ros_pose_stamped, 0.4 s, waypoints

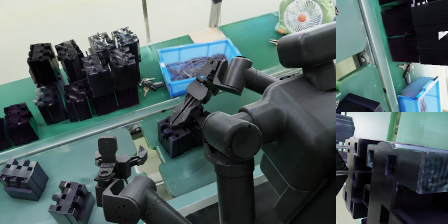R 311 234 140, -28 80 -54, -94 -33 -1, 5. L 268 441 160, 76 -32 -57, -38 -92 2, 108. Camera -298 512 1031, 58 -24 -78, -39 -92 0
right_pose: {position: {x: 0.3106, y: 0.2338, z: 0.1399}, orientation: {x: -0.718, y: 0.504, z: 0.390, w: 0.281}}
right_gripper: {position: 0.0047}
left_pose: {position: {x: 0.2676, y: 0.4410, z: 0.1600}, orientation: {x: 0.870, y: -0.168, z: 0.453, w: 0.098}}
left_gripper: {position: 0.1078}

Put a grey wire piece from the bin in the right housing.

right_pose: {position: {x: 0.3106, y: 0.2330, z: 0.1578}, orientation: {x: -0.719, y: 0.504, z: 0.387, w: 0.279}}
right_gripper: {position: 0.0216}
